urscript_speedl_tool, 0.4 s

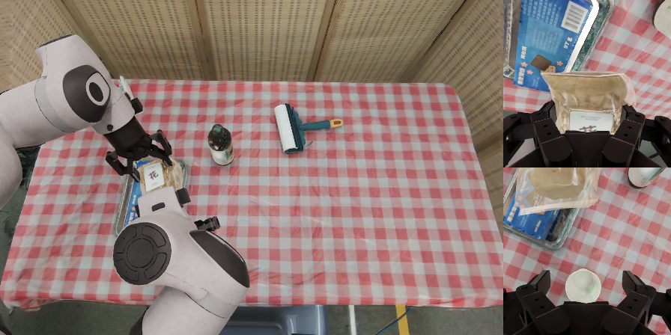R -140 670 101, -5 98 22, 93 -3 35, 85. L -237 681 250, 30 86 -42, 92 -15 37, 68. Camera 863, 0 93 36, 100 0 0

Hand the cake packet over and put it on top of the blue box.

speedl(in_tool([-0.074, -0.018, 0.080, 0.03, -0.26, 0.14]), a=5) # right
rq_move(0) # right
speedl(in_tool([0.035, -0.052, 0.029, 0.23, -0.02, 0.20]), a=5) # left
rq_move(52) # left
